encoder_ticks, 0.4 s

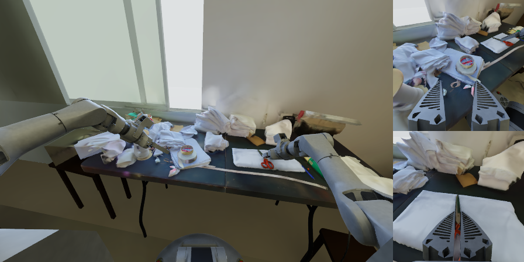R joints -56 -28 -1 -73 12 -57 20, 491 -410 34, 71 5 -71, 6 -100 -1, 14. L joints 30 62 54 -93 -56 51 -26, 422 218 140, 50 -44 -74, -66 -75 0, 97. Base. Camera -238 25 592, 89 0 -46, 0 -100 0
1415,1732,2039,1219,2184,1403,2271,14,2384,2756,2657,986,1411,2623,1756,97,0,0,2048

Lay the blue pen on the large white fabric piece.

1415,1733,2037,1221,2184,1404,2269,31,2384,2756,2657,986,1411,2623,1756,98,0,0,2048
